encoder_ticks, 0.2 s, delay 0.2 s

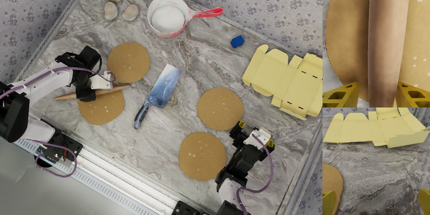R joints -1 89 20 42 7 1, 375 -332 68, 89 -14 -44, -13 -99 5, 93. L joints -4 88 46 -50 2 48, 224 291 20, -4 -2 -100, -77 -64 4, 39. Camera 104 -94 1062, 18 10 -98, 48 -88 0
2035,3056,2278,2530,2129,2056,93,1997,3046,2572,1481,2065,2593,39

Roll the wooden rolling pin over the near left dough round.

2035,3056,2278,2530,2129,2056,93,2002,3065,2589,1505,2053,2597,38
